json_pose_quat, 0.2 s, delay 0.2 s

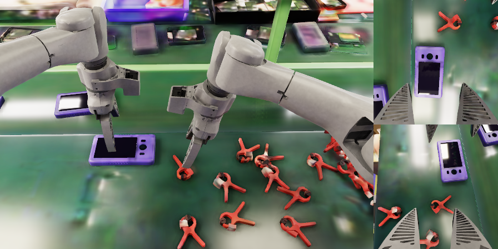R 546 -10 129, 4 26 -96, 99 -11 1, 86. L 615 201 133, 0 0 -100, -100 -5 0, 118. Camera 28 4 813, 67 -1 -75, -2 -100 0
{"right": {"position": [0.546, -0.010, 0.129], "rotation": [0.084, -0.739, -0.660, -0.102], "gripper": 0.086}, "left": {"position": [0.615, 0.201, 0.133], "rotation": [0.001, -0.725, 0.689, 0.001], "gripper": 0.118}}

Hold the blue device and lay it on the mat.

{"right": {"position": [0.520, -0.113, 0.084], "rotation": [0.058, -0.661, -0.744, -0.082], "gripper": 0.088}, "left": {"rotation": [0.001, -0.725, 0.688, 0.001], "gripper": 0.120}}
